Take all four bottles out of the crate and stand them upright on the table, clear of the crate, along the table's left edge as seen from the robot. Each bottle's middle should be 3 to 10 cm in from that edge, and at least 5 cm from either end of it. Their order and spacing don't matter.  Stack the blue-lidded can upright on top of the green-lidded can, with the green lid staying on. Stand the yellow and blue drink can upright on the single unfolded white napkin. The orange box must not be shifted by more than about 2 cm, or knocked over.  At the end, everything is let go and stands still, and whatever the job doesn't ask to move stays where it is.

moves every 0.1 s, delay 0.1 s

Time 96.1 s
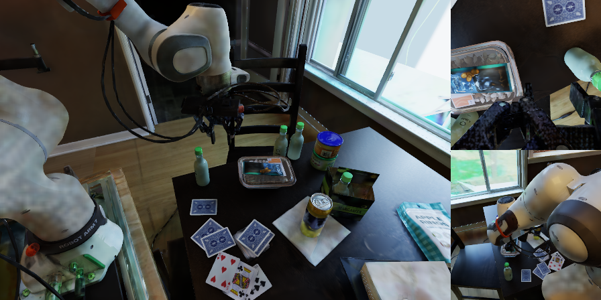C541 R494605380505600500402505520046e412471327

R543508492501497505500
R536508494501498505500
R537509494501498505500
R539509493500498506500
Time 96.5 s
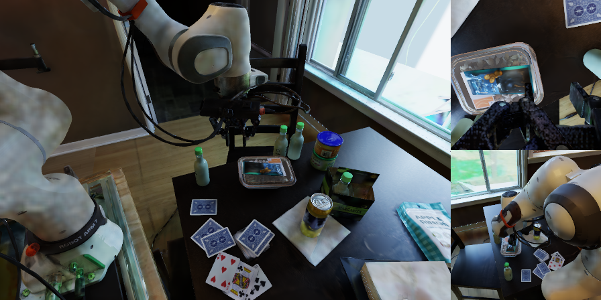C541 R505605377505600500402505520046e421471327

R544508491500498505500
R536508493501498505500
R538510492501498505500
R540511491501498505500
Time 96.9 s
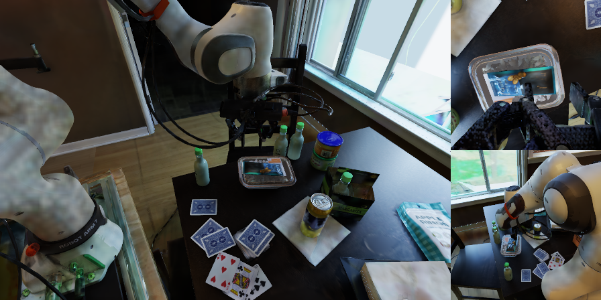C541 R516604374504600500402504520046e429472326

R545510489500498505500
R537511492500498505500
R539512491501498505500
R541513491501497505500
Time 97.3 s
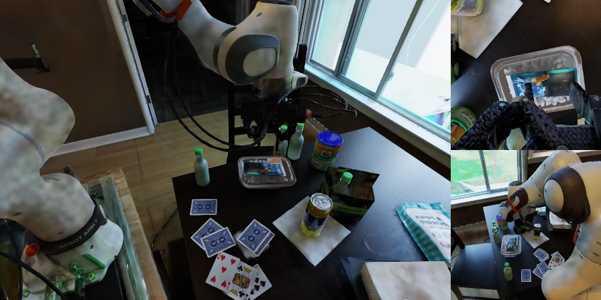C541 R528604371504600500402504520046e437474324

R545512488501497505500
R537512490500498505500
R539513490500498505500
R541514490500498505500
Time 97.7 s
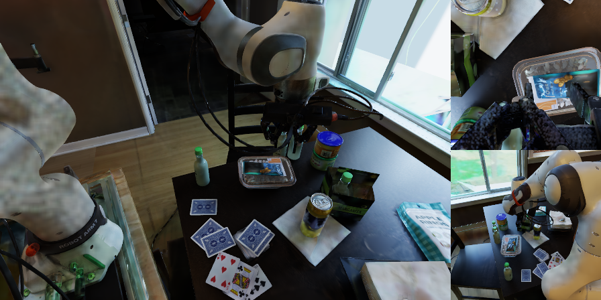C541 R539603368504600500402504520046e445477322

R546514488500498505500
R538515489500498505500
R540516488500498505500
R542517488500497504500
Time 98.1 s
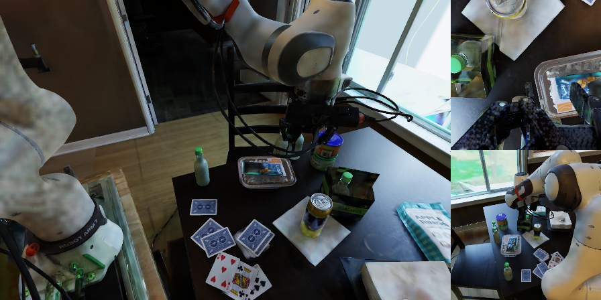C541 R550603365504600500402504520046e453481321

R546516487500497504500
R538517489500498504500
R539518489501498505500
R540519488500498505500
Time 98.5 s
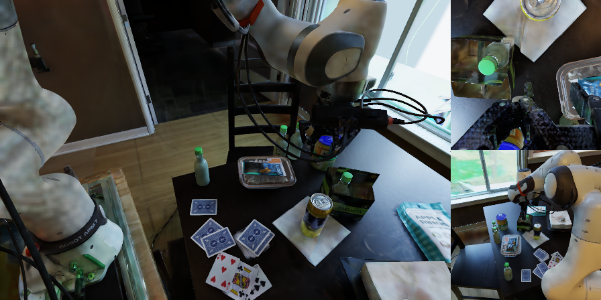C541 R562602362504600500402504520046e460485320

R541519488500497505500
R539519488500498504500
R527520492500498504500
R521525494500498504500
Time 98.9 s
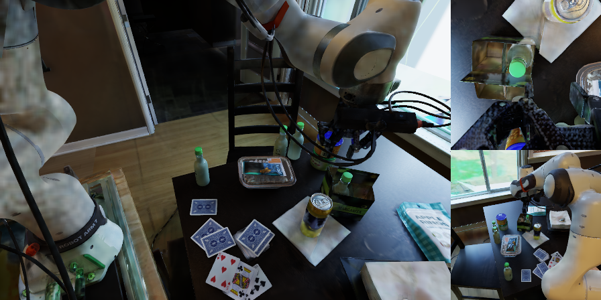C541 R572602359503600500402503520046e466490319

R516528495499497504500
R514529495499497504500
R512529495499497504500
R511527495499497504500
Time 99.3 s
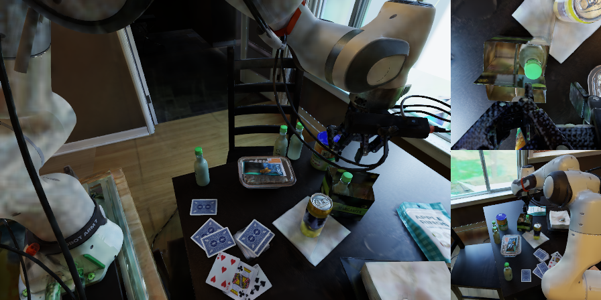C541 R577604358503600501402503520046e470494318

R509526495499497504500
R509525495499498504500
R508525495499498504500
R507525496499498504500
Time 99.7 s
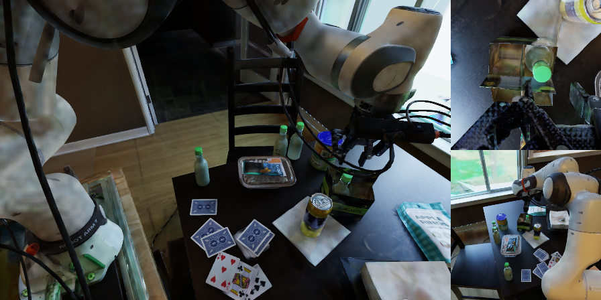C541 R580606357503600501402503520046e473497318

R505524497499497504500
R502522497498497504500
R501521497498497504500
R500520498498497504500
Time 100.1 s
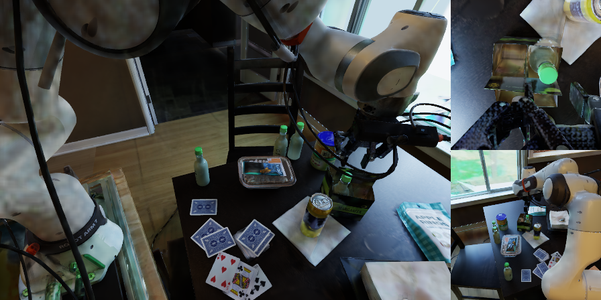C541 R582607356503600502402503520046e474498318

R499519498498497504500
R499520497498497503500
R500518498499498503500
R501513499
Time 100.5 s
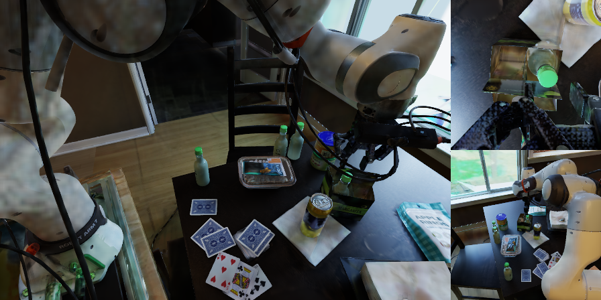C541 R581610356501600500402501519046e475500319

R501506499
hold
R500496500
R499496500
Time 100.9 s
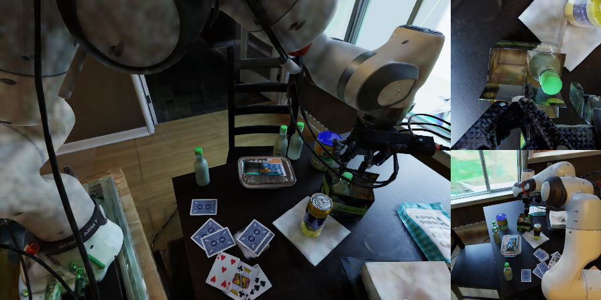C541 R582613356499600500402499518046e477502319

R498497500
R497498500
R497499500
R497499500
R497499500
R497499500
R497499500
R497499500
R497499500
R497499500
R497499500
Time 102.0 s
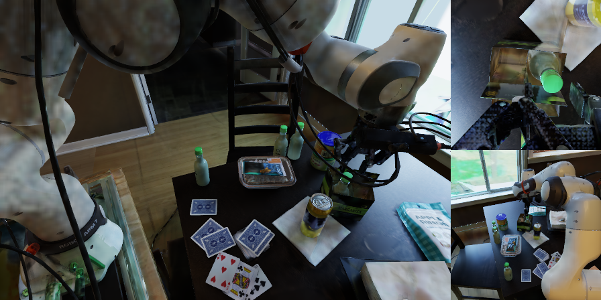C541 R582613356500600500402500518046e477502319

R498499500
hold
hold
hold
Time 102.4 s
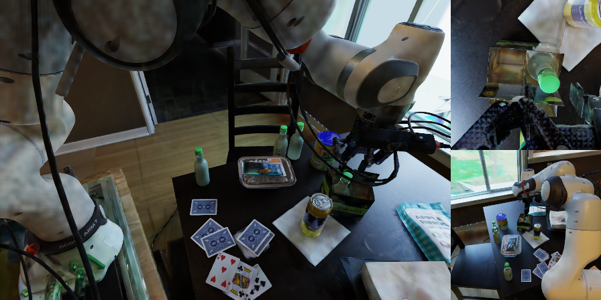C541 R581612356499600500402499517046e477501319

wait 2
R501506500
R500511500
R500514500
R502516501
R504516501
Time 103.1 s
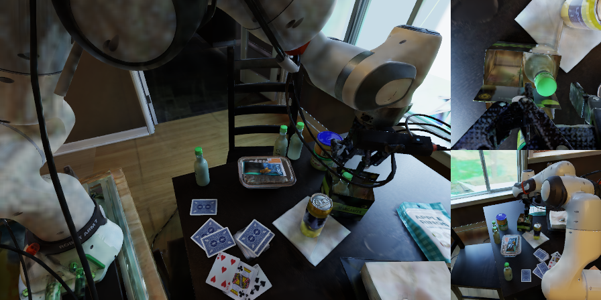C541 R580614356498600500402499517046e477501319

R505516502
R506517502
R507517502
R507516502
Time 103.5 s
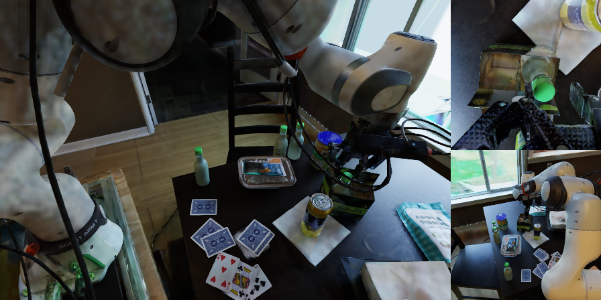C541 R579616355498600500402498517046e477502319

R508513502
R508510502
R508508502
R508507502
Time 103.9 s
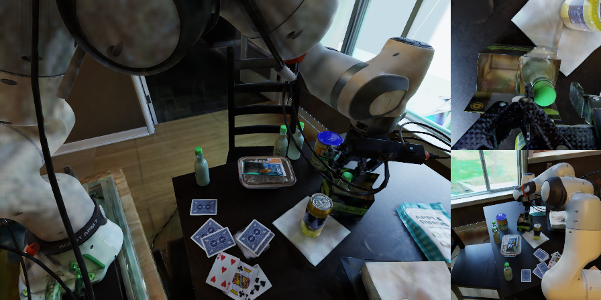C541 R579618355498600500402498517046e477502319

R508507502
R507507502
R506505501
R506503501
